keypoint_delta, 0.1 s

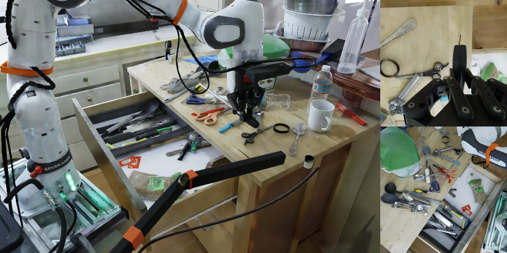R 178 477 810, 6 99 -14, -87 -2 -48, 25. Camera 594, 0 54 84, 100 0 0

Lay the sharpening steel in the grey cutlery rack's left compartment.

R440497525481500489521501516
